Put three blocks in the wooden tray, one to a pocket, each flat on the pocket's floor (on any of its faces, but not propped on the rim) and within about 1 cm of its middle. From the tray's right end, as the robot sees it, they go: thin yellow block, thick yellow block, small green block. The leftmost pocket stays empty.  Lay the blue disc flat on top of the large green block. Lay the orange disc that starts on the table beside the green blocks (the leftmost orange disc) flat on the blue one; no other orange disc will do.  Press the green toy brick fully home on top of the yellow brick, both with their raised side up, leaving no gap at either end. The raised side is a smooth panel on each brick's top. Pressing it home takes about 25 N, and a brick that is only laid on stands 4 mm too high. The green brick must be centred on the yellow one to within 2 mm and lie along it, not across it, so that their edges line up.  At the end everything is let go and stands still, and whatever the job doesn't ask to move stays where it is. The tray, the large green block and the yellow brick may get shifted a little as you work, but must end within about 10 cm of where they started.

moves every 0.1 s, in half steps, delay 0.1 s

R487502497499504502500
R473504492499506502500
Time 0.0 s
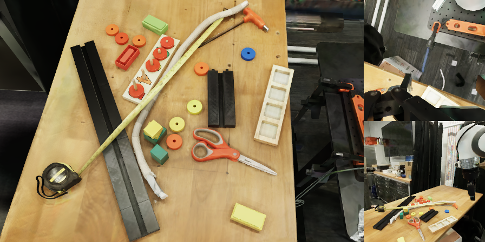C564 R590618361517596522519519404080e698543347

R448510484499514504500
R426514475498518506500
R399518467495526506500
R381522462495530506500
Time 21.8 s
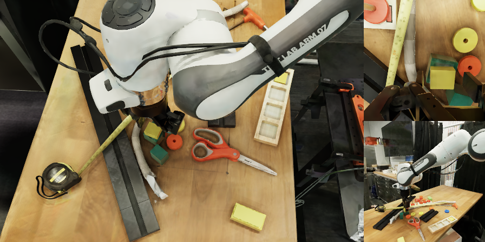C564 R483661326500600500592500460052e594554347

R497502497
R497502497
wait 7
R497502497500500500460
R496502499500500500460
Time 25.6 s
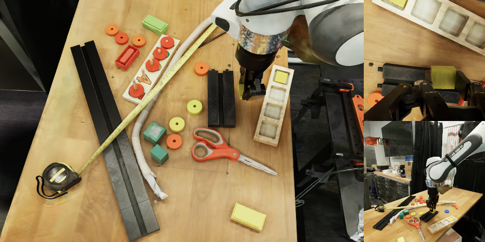C564 R539652346503600500498500400031e642530349

R629518538502564507490
R603528529500548506490
R566532515500530506490
R540534509500518506490
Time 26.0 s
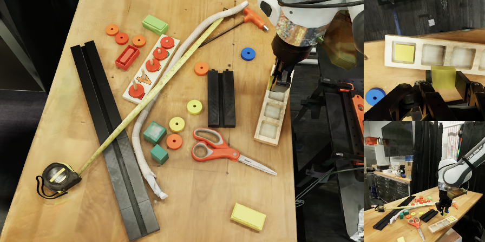C564 R554656351502600500473500404031e654529349

R523528504500510503490
R514522502500508503490
R509516502500508503490
R506514502500506503490
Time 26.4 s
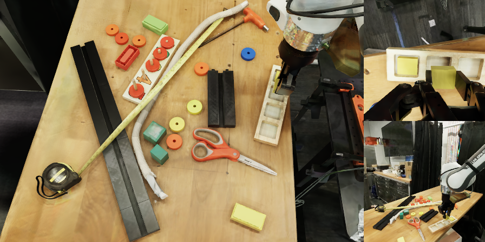C564 R556659351501600500471500404031e655529349

R506510502500506503490
R507508501500506503490
R509506502499506502490
R509504502500506500490
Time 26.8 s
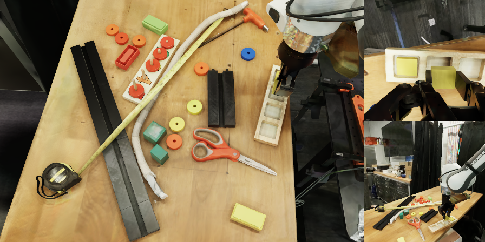C564 R556660351500600500471500404031e655529349

R509504502
R509502502
R506502502
R504500501
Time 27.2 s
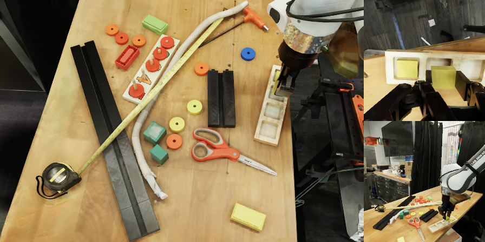C564 R556661352501600500469500405031e655529349

hold
hold
hold
hold
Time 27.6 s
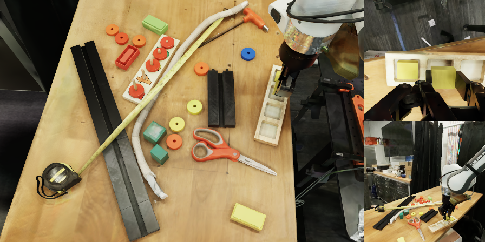C564 R557661352500600500468500405031e655529349

hold
hold
hold
hold
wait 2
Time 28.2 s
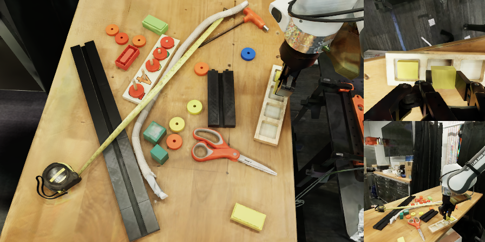C564 R557661352500600500468500405031e655529349

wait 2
R499508502
R496516502
R496516502500502500490
R494522500
R494526500
R494528500
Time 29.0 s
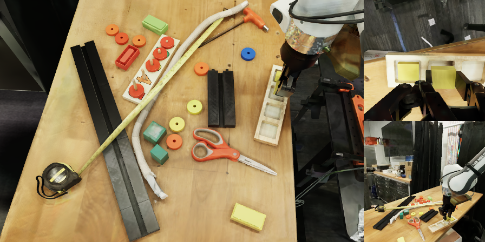C564 R557662352500600500468500405031e655529349

R494530500
R494524500
R494518500
R493514502
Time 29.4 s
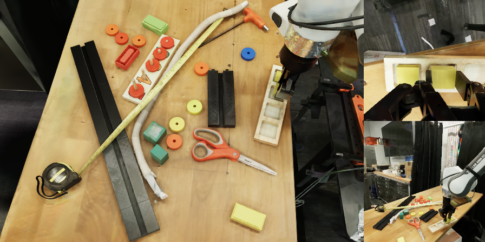C564 R557665352500600500468500405031e653529349

R492510501
R492510501
R494508500
R494506500
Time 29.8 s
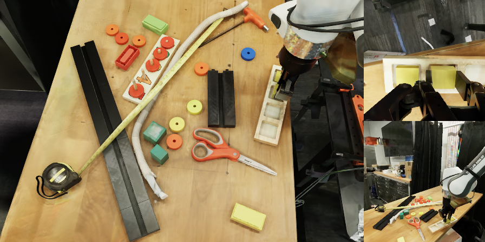C564 R557666352500600500467500405031e652529349

R494502500
R494498500
R494498500
R497498500
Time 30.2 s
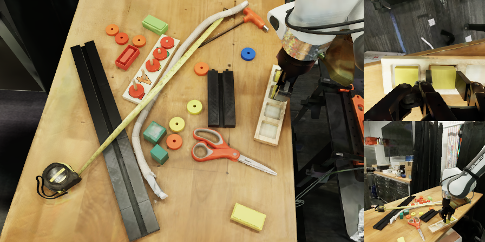C564 R557666352500600500467500406031e651529349

hold
hold
hold
hold
R502498501500498500514
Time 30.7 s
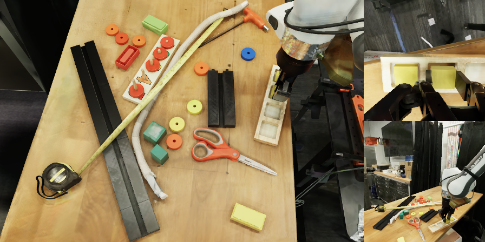C564 R556666352500600500467500406031e650529349

R502498501500500500514
R502498501500500500514
R502496501500500500509
R502486501
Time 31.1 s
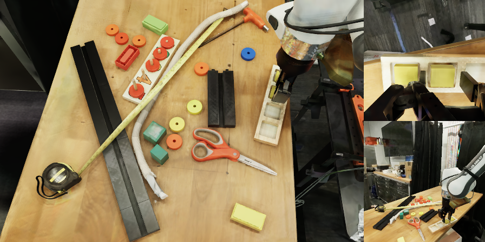C564 R556666352500600500467500406045e651529349

R503474500
R503450500
R504430498
R481414486500506500500
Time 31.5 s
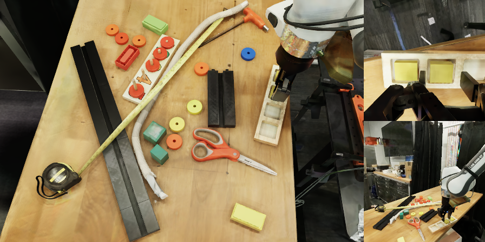C564 R555662352500600500467500406046e652529349

R458408472500510500500
R421422447501516498500
R392440426500520497500
R367466412498522496500
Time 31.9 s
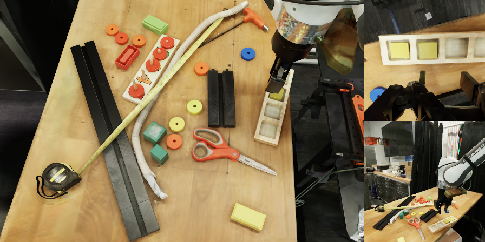C564 R546649347497600501461499408046e652530348

R349488405498522493500
R339504404498524490500
R335510403498524490500
R332510400497524492500
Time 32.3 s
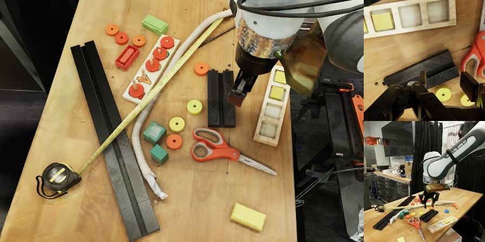C564 R524645335496600501450499414046e636532348

R332508400497524492500
R336510402497524492500
R341512403498522493500
R367522418498518493500
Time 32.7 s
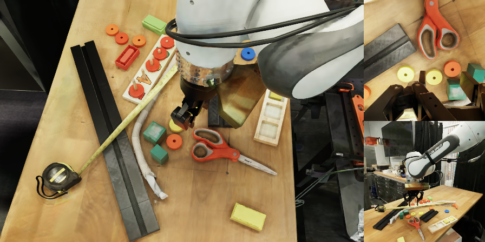C564 R500644322497600500440498420046e615539347

R393528430498512493500
R430536452501508493500
R457538467501504493500
R479534479500502494500
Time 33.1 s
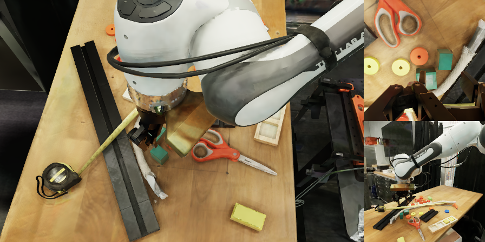C564 R487648315498600500435498424046e601548345

R493528483
R502520489
R505516488
R505512488
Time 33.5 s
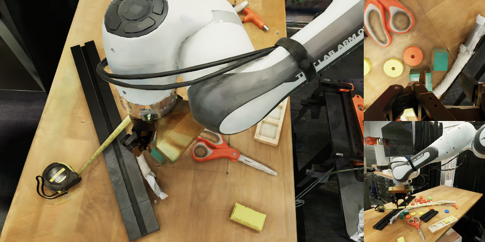C564 R486651315499600499435499424046e598551344

R505508488
R505508488
R505508488
R506508487
R505508488
R504504490
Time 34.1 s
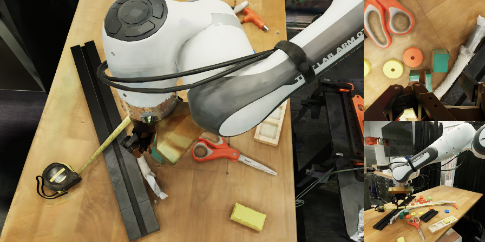C564 R486652314499600500435499424046e598551344

R502502494
hold
hold
hold
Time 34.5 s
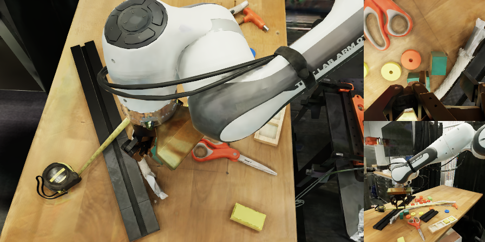C564 R486653313499600500435500424046e598551343

hold
hold
hold
R501528498
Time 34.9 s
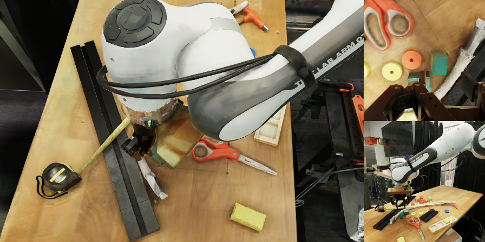C564 R486653313500600500435500424046e597552343

R501556498
R501564498
R497562497
R495546496
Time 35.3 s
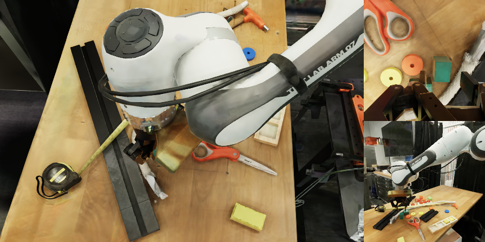C564 R487660313503600500435502424046e595554343

R494530498
R496518499502500507500
R497510500502500507500
R497508500502500507500
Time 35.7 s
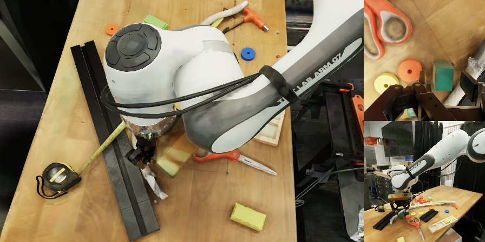C564 R487663313503600500435502424046e594555343

R496506502502500507500
R496506502502500507500
R496506502502500507500
R496506502502500507500
R499504504
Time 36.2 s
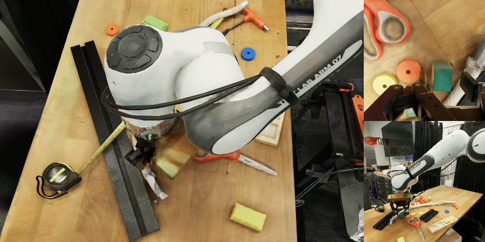C564 R486664312502600499435501424046e594555343

R502502504
R503498505
R503496503
R503494503
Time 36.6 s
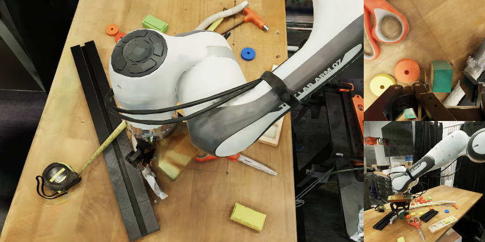C564 R486665313500600500435500424046e594555343

R503492503
R503494503
R503496503
hold
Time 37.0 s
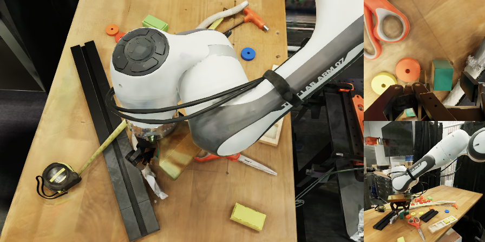C564 R486664313500600501435500424046e594555343

hold
hold
hold
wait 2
R498500499498500499460
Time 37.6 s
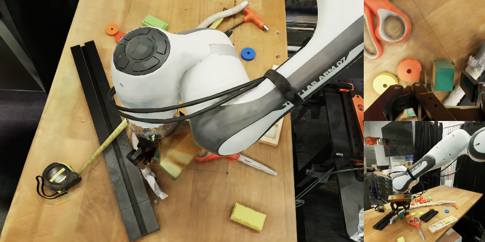C564 R486664313500600501435500424046e595554343

R498500499498500499460
R498500499498500499460
R498500499498500499466
R498500499498500499475
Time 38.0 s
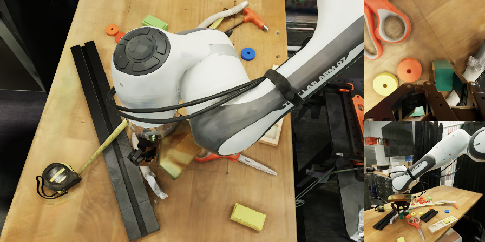C564 R486664313500600501435500424023e595554343

R498500499498500499476
R498500499498500499476
R498500499498500499476
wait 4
R500490497
R500480497
R501460498
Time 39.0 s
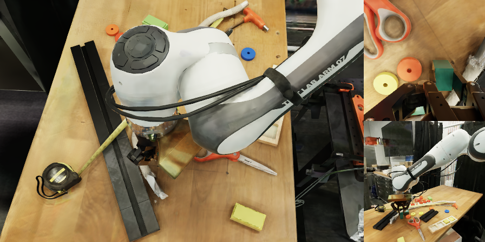C564 R486663313500600500434500425023e595554343

R504442498500502500490
R530428508500518500490
R556420518500532500490
R599430536500550500490
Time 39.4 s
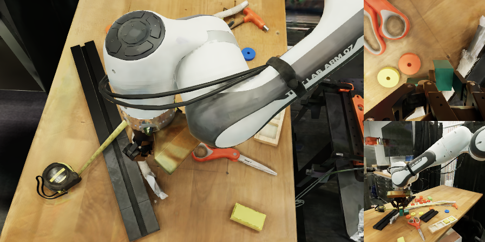C564 R486655313500600500430500429023e599551343

R635446552501562498490
R666466566503572500490
R683478570502578501490
R689488573502580504490
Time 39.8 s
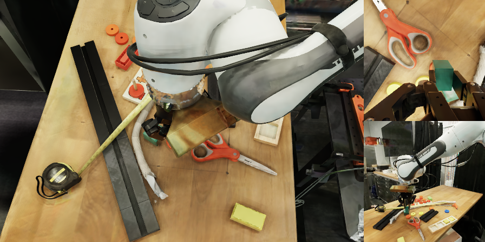C564 R503648320503600500410503456023e612541345

R690492571502582507490
R688494571501582508490
R686496570502582510490
R676502566502578510490
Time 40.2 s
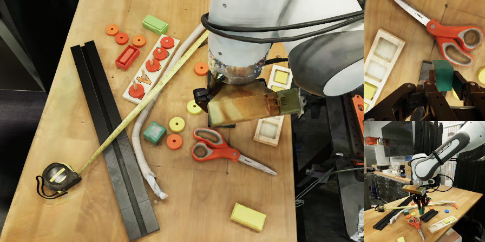C564 R528647331505600500400505496023e633532347

R664510562501574511490
R628522548501556511490
R594532535501540511490
R554536521501524511490
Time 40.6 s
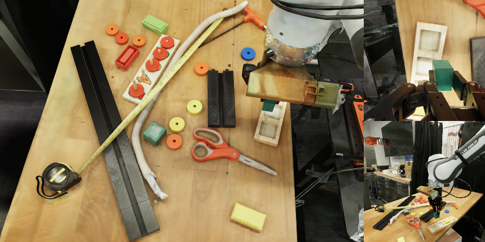C564 R549650339504600500404504526023e650529349

R526536510499514510490
R509530505499508510490
R500524503501506508490
R496520502499504507490
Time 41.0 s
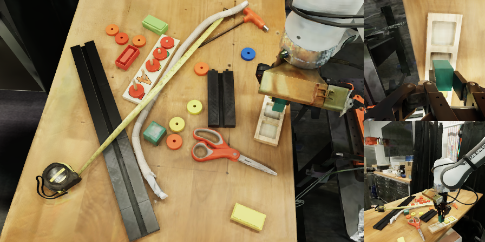C564 R553655340503600500405503531023e654529349

R494516500499504507490
R492512501499502507490
R492510501499502507490
R492508501500502506490
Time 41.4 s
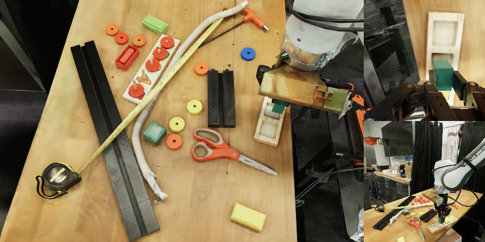C564 R553656340503600500405503531023e654529349

R493506502500502506490
R493506502500502506490
R494506500500502506490
R497504500
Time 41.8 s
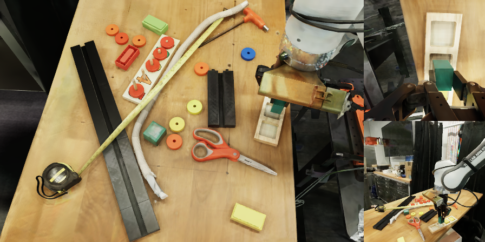C564 R552656340501600500405501532023e653529349

hold
hold
hold
hold
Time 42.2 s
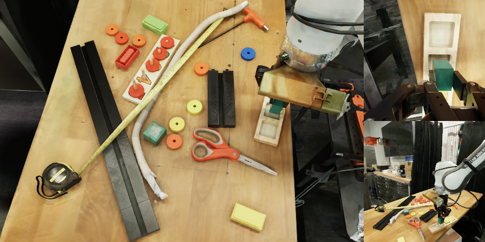C564 R552657340500600500405500532023e653529349

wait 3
R497508500
R496516499500502500490
R496518499
R496522499
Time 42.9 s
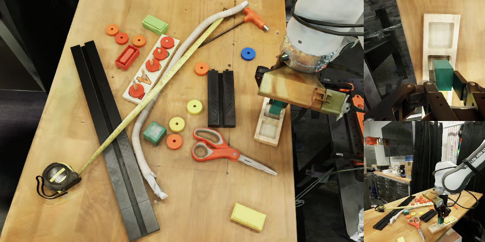C564 R552658340500600500405500533023e653529349

R497524500
R497524500
R499524502
R499524502
